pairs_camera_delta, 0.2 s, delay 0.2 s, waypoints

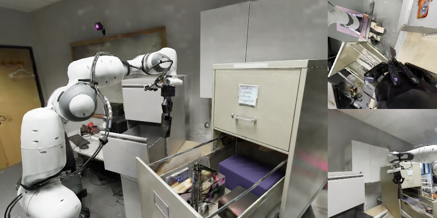R 18 49 863, -2 99 12, 29 -11 95, 10. Camera 768, -4 -97 -25

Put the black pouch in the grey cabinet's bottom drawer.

position x=-10 y=+3 z=+78 rotation rx=-0.7 ry=-19.6 rz=-6.4 grip=-10
